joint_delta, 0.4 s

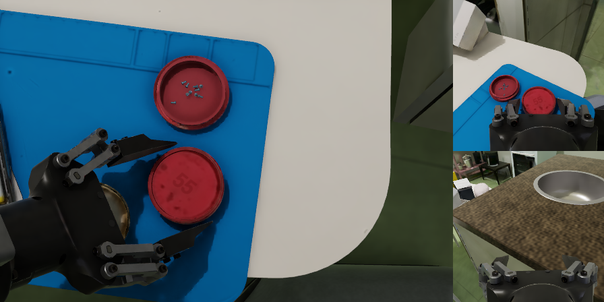R joints -132 50 110 123 51 -36 -55, 296 -441 236, 74 32 -59, 40 -92 0, 90. L joints 138 -27 -65 -124 -28 3 35, 233 225 15, 31 -66 -68, -90 -43 0, 63. Camera 167 188 715, 13 1 -99, 2 -100 -1

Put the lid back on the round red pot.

L504492482492498508512484
